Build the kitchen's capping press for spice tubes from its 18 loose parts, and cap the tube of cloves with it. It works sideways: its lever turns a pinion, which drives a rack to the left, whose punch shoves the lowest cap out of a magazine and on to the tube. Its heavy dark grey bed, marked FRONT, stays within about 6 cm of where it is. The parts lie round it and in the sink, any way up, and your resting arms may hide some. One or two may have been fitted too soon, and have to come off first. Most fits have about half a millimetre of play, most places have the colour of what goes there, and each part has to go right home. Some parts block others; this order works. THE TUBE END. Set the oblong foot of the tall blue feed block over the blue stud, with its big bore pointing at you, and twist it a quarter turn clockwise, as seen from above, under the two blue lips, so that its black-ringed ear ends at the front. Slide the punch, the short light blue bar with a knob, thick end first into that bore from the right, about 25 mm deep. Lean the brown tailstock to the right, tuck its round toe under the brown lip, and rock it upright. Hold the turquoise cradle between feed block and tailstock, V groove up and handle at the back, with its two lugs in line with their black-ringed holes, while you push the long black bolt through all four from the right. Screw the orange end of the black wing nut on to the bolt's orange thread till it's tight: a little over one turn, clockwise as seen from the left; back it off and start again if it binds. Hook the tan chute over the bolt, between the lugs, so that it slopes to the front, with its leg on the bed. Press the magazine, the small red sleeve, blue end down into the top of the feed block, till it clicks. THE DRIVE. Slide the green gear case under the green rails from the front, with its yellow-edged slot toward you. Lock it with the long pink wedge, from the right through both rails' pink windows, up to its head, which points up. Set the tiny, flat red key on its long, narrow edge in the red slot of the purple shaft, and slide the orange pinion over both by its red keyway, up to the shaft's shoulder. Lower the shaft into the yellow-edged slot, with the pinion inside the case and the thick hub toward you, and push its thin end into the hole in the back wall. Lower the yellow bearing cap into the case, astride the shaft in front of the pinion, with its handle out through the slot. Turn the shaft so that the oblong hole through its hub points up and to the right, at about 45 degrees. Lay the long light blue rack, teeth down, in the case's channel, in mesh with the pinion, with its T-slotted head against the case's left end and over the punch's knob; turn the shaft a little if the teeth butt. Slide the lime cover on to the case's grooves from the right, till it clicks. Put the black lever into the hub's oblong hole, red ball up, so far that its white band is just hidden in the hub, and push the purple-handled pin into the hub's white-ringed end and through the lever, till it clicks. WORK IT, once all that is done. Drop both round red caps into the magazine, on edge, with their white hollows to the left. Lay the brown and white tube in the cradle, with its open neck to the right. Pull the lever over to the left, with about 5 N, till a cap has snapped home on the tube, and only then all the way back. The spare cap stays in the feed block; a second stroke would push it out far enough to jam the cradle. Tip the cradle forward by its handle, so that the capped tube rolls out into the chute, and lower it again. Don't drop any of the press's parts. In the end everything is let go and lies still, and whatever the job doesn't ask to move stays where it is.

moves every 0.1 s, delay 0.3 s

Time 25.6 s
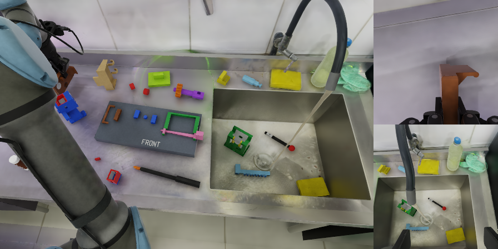C561 R597583319504587549600500492088 L368675407501600499598499479017

L500498500
L500498500
hold
hold
hold
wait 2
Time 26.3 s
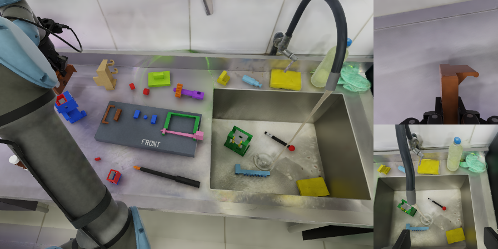C561 R597583319504587549600500492088 L368674407500600500598499479017

L500490497
L502465490499500498490
L505434478499499497490
L507414470499499495490
L509417467499500496490
L508441475499500497490
L505471488
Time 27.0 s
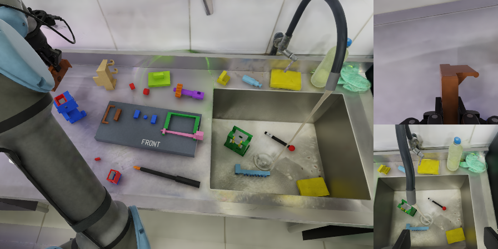C561 R597583319504587549600500492088 L369659402503600499598497479017

L501492497
hold
hold
hold
L510503496499500497490
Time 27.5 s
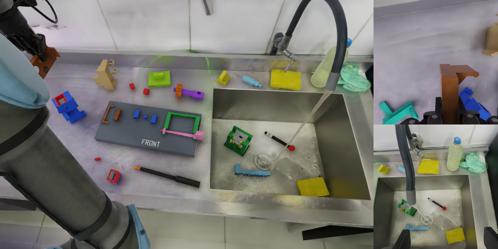C561 R597583319504587549600500492088 L371640394506600498598494479017

L539510483497499490490
L579518463494498481490
L616523442491496474490
L635520426488494469490
L592512448491496479490
L591507444490494479490
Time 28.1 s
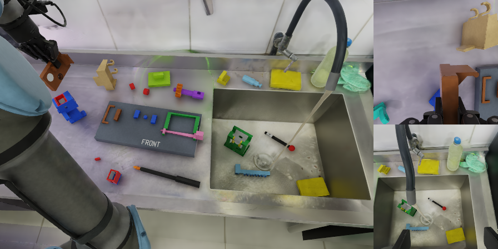C561 R597583319504587549600500492088 L394646383525596492595474483017

L595504438488493478490
L618503418483490472490
L591498435486491478490
L557498458490494486490
L526498481496497494490
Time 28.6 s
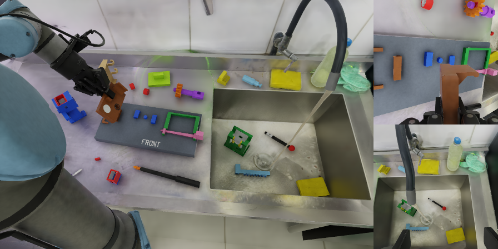C561 R597583319504587549600500492088 L443649352562576480578437502017

L506500495
hold
hold
hold
R497501503
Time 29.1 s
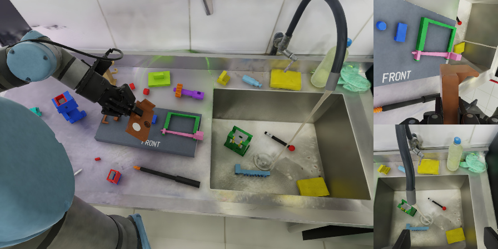C561 R597583319504587549600500492088 L457649342571566478569429511017

R490505513501501501500
R477510528502502502500
R463518541503503503500
R447523550504503504500
R432530554505504506500
R417535554506504508500
R403541549506505509500
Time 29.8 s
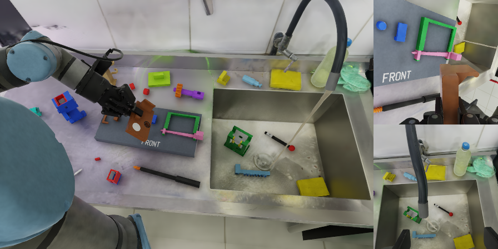C561 R585588332503585552599504489088 L457649342571566478569429511017

R391545540507505511500
R382548527507505513500
R378550512507504515500
R377551496505504516500
R381550481504503517500
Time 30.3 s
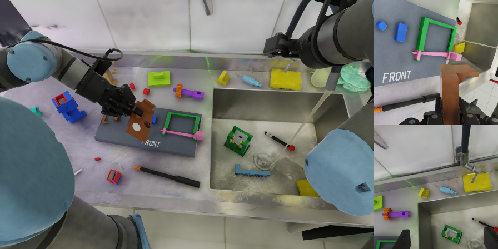C561 R542606352494579561596521483088 L457649342571566478569429511017

R388549468503503518500
R399546459503502518500
R412543453501502517500
R426538451500501516500
R440532452499501514500
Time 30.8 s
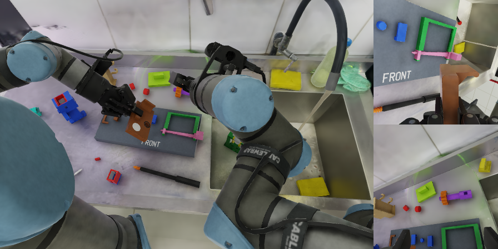C561 R489628344477570567586547481088 L457649342571566478569429511017

R454526458499501512500
R468519467499501509500
R482512480500500506500
R492505491
R498502498
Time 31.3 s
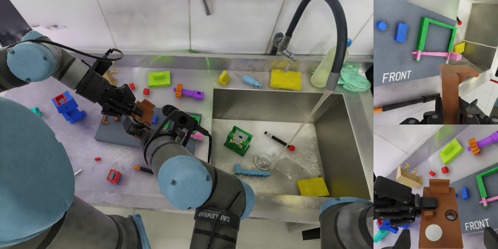C561 R463641325463564568574564479088 L457649342571566478569429511017

hold
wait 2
R498502503499500500500
R496504506498500501500
R494504508498500502500
R496503505
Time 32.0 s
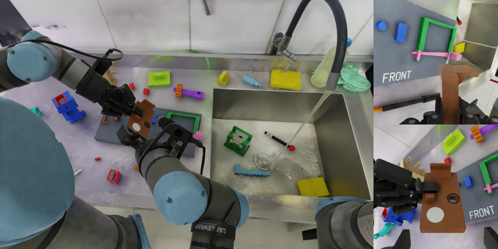C561 R461643322462563568572566479088 L457649342571566478569429511017

R497503504
R497503504
R497504505
R497503505
R498503504
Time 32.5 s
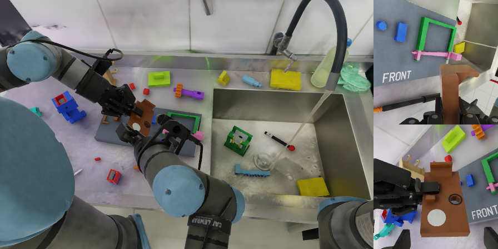C561 R459644325461564566571567478088 L457649342571566478569429511017

R497503504
R498503504
R498503504
R498502503
R498501502499500501500
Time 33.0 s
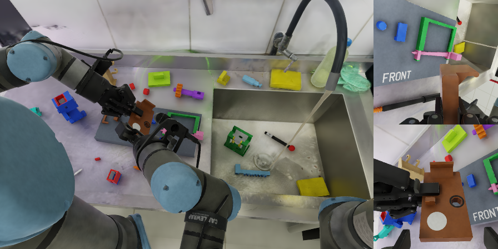C561 R458646326461564566571567478088 L457649342571566478569429511017

R499501502
R499501502
R499501502
R498501502
R499502503
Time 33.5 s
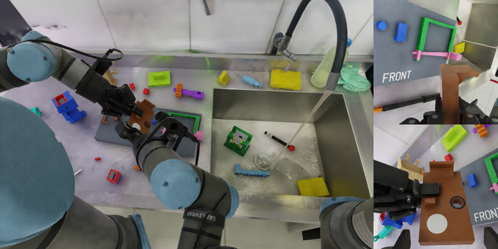C561 R457647327460564566571567478088 L457649342571566478569429511017

R498502503
R499501502
R499501502
R499501502
R499502502
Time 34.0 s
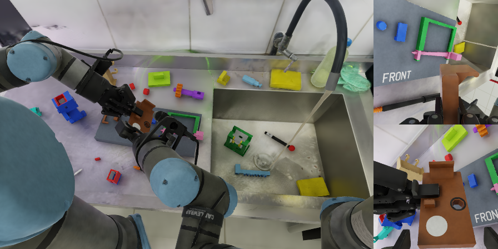C561 R457647328460564566571567477088 L457649342571566478569429511017

R498501502
R499501502500500500460
R499500501500500500460
R500500500500500500460
R500500500500500500460
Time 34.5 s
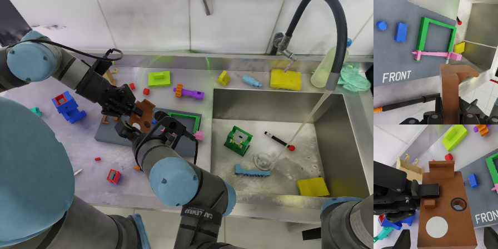C561 R456648329460564566571567477086 L457649342571566478569429511017

R500500500500500500460
R500500500500500500460
R500500500500500500460
hold
hold
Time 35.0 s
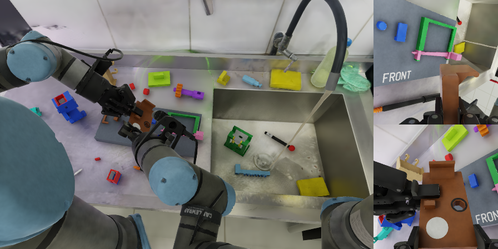C561 R456648329460564566571567477066 L457649342571566478569429511017

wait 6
L500500500500500500514
L500500500500500500514
L500500500500500500514
L500500500500500500507
hold
hold
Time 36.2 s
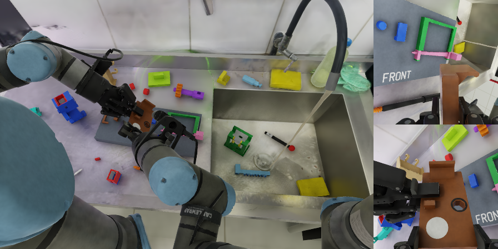C561 R456648329460564566571567477066 L457649342571566478569429511027

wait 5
L497497501
L493493503
L489490504
L488489505
L488489504
L488489504
L489490504
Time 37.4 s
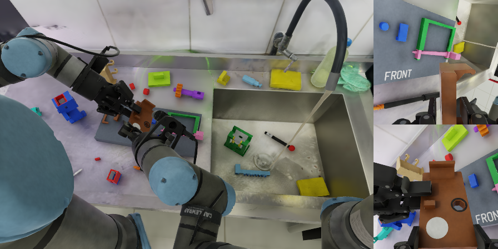C561 R456648329460564566571567477066 L455647342572566478569429511031

L493493503
L496497502
hold
hold
L496501502502502501500
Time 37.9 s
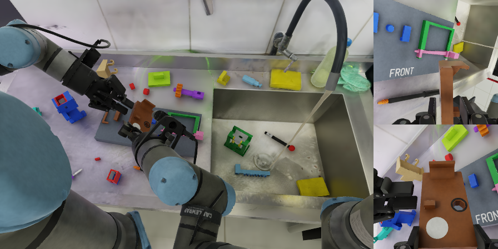C561 R456648329460564566571567477066 L450643344572566478569429511031

L486507505507506504500
L470515510515513508500
L454522516521519512500
L440525521525525516500
L429524527526528520500
L420520530525530523500
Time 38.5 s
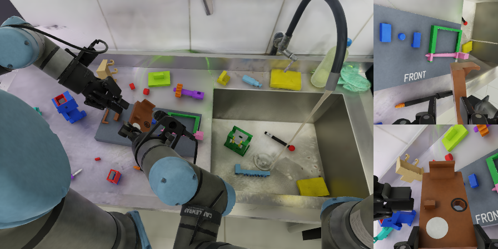C561 R456648329460564566571567477066 L441647347563575479575435491031

L416514531523531524500
L416507530519530525500
L421500528515527524500
L431495523511522522500
L446493517508517517500
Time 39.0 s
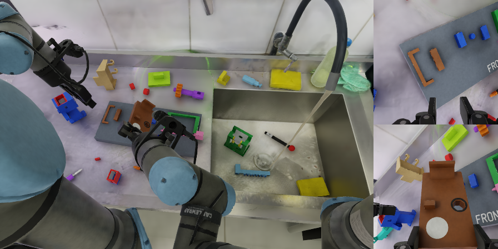C561 R456648329460564566571567477066 L407655360525596491573475437031

L466495510505510511500
L485498504502504505500
L496500501
hold
hold
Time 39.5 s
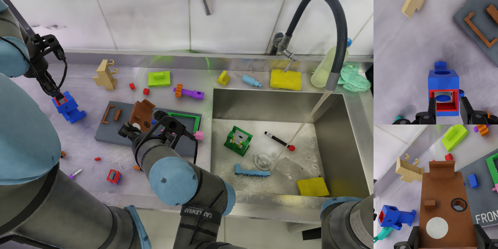C561 R456648329460564566571567477066 L385653367500600500559500419031

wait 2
L500501500500500500533
L500502500500500500533
L500503500500500500532
L500504500500500500519
L500504499500500500506
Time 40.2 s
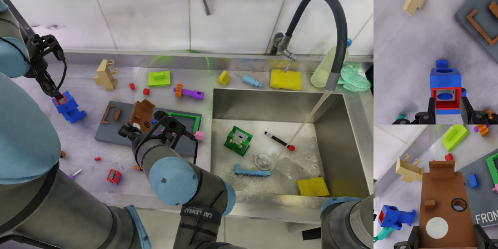C561 R456648329460564566571567477066 L385654367500600500559500419045

L501503499
L501503499
L500503500
L500503500
L500504500
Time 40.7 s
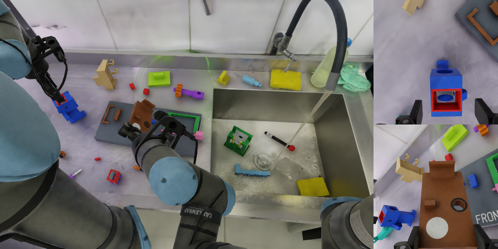C561 R456648329460564566571567477066 L385655367500600500559500420064

L501503499
L501504499
L501502499
hold
hold
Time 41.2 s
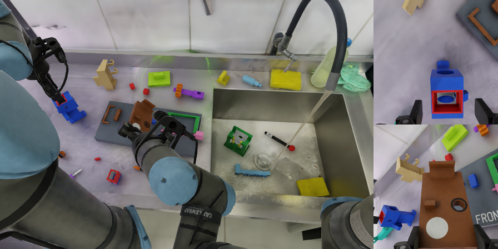C561 R456648329460564566571567477066 L385656367500600500559500420064

hold
R499500501499501502490
R495502503495503506490
R491505506489506513490
R486507509482509520490
R484507511478511525490
R482505513474512527490
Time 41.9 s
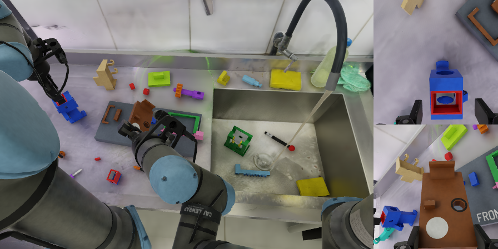C561 R455649330458565564565570471066 L385656367500600500559500420064

R482502514473513528490
R483499515472512528490
R486497515473512527490
R489495514474510524490
R492494512477508520490
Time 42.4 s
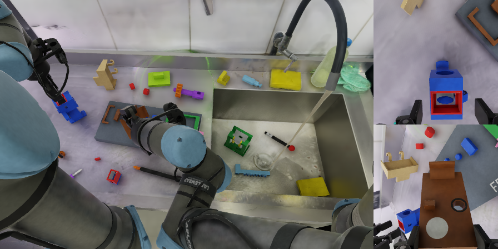C561 R448651335443566549530572438066 L385657367500600500559500419064

R495495510483505515490
R498497506490503510490
R499498503495502504490
hold
hold
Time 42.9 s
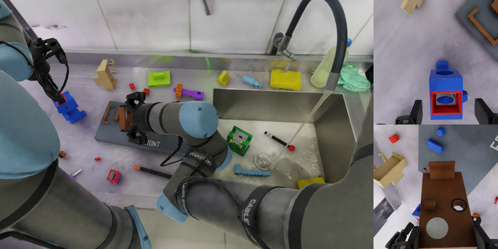C561 R444649341427559535498550413066 L385657367500600500559500419064

hold
hold
hold
hold
R494500505498500503490
R479503518490502509490
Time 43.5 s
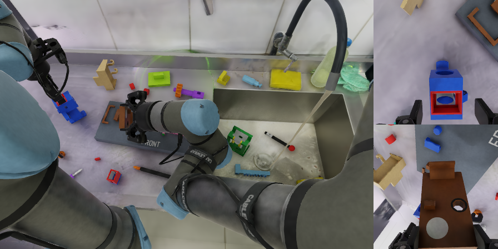C561 R444649341427559534497548412066 L385657367500600500559500419064

R463508535480505517490
R455514547471506521490
R460518551469505522490
R472520545473503519490
R485517531481502513490
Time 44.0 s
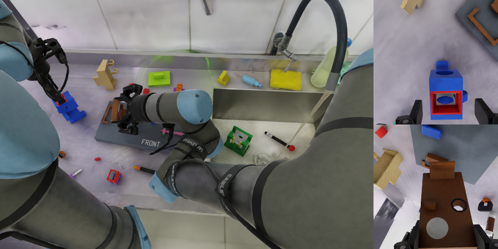C561 R435649349420553529488533406066 L385657367500600500559500419064

R495511514491501505490
R499506504
R500504500
hold
hold
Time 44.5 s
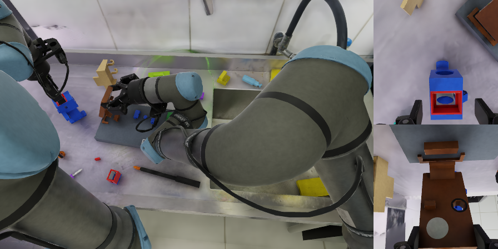C561 R425655364411541518480500402066 L385657367500600500559500419064

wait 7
R501502500
R501505500500499501490
R501506500
R501506501500499502490
R502504501
R502504501
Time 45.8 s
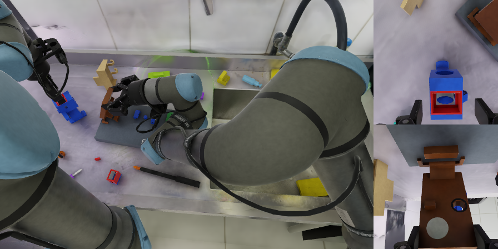C561 R425656363410541517481499402066 L385657367500600500559500419064

R502503500
R502504500
R503503500
R504503500
R503502500
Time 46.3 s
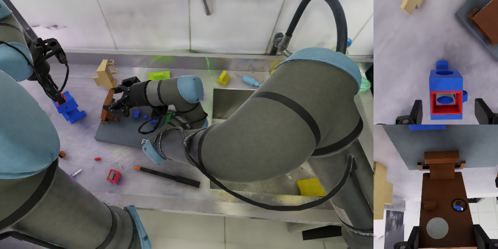C561 R425658364410540517482499402066 L385657367500600500559500419064

R503501500
R503500500
R504500500
R504500500
R504500500
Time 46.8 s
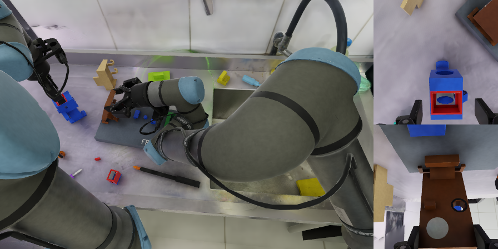C561 R426659363410540516482499402066 L385657367500600500559500419064

R504500500
R505499500
R505499500
R505499500
R504499500
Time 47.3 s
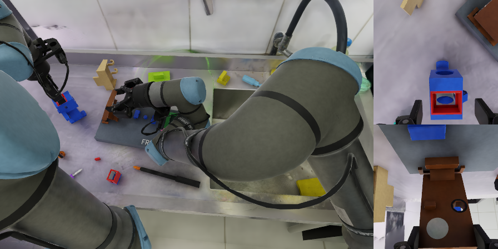C561 R427660363410540516482499402066 L385657367500600500559500419064

R503498500
R502498500
R501498500
R501498500
R501498500
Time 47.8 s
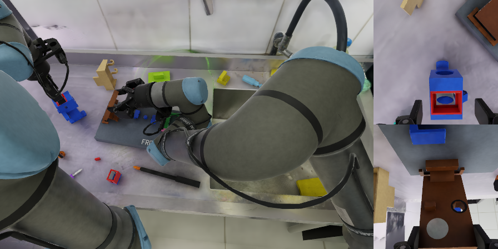C561 R429659363410540516482499402066 L385657367500600500559500419064

R501498500
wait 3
R498499501500500498490
R496500501500500496490
R495500501500500495490
R495500500499500496490
R495500500499500496490
R495500500499500496490
R496500500
R499500500
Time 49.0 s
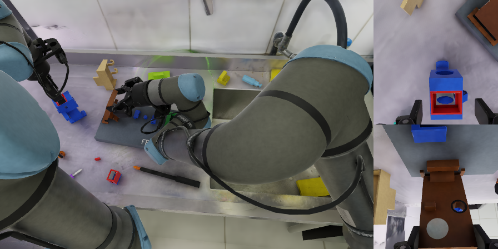C561 R428660364412545516481499402066 L385657367500600500559500419064

R501500499
R502500499
R502500499500500501490
R502500499
R502500499
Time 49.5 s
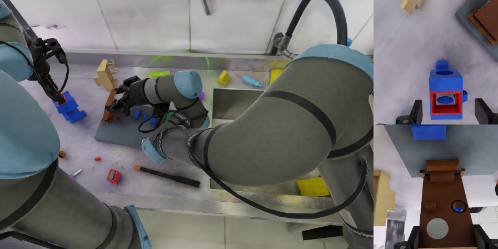C561 R427659364414548516481499402066 L385657367500600500559500419064

R502501499501500501490
R502500499
R502500499501500502490
R502500499
R502500500
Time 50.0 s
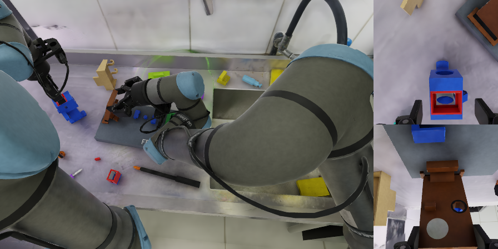C561 R428659363413547517481500402066 L385657367500600500559500419064

hold
hold
hold
hold
R497500500499500496490
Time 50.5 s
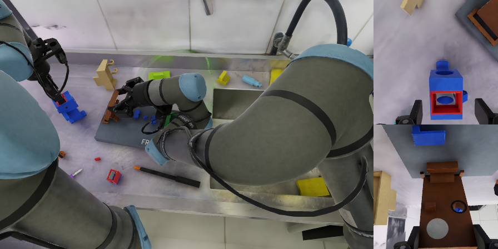C561 R429659363413546517481500402066 L385657367500600500559500419064

R493500501498500492490
R490500502497500488490
R489499501498499488490
R493500500499499491490
R493500500499499492490
R493501501499500493490
R491500501498500492490
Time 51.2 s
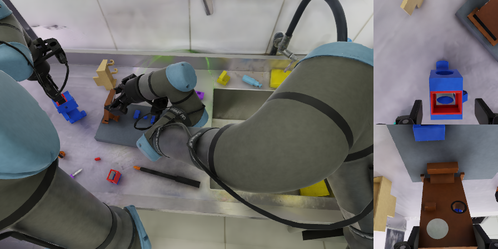C561 R426659364420559515481499402066 L385657367500600500559500419064

R494500500499500495490
R495501500499500495490
R495501500499500495490
R494501500499500494490
R494501500499500494490
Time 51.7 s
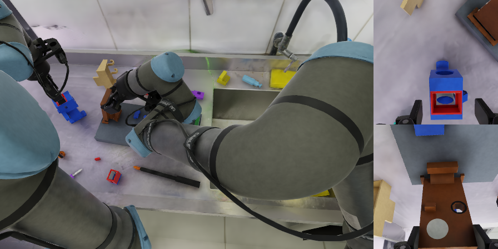C561 R424660364426566514481499402066 L385657367500600500559500419064

R495501500500499496490
R496501500499499496490
R496501500499499497490
R496502500499500496490
R496501499500500497490
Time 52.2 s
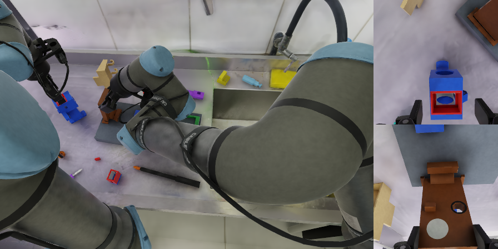C561 R422660365432572513481499402066 L385657367500600500559500419064

R496502499500500496490
R497501500499500497490
R496502500499500497490
R497501500499500497490
R496502500500500497490
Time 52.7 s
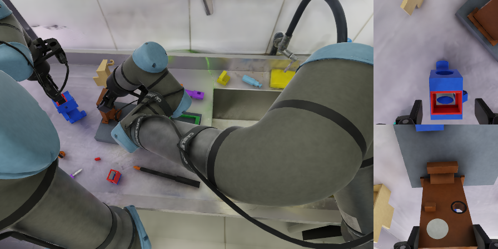C561 R421660365436576512481499402066 L385657367500600500559500419064

R496502500500500497490
R496502500500500497490
R496502500499500497490
R496502500499499497490
R496502500499499497490
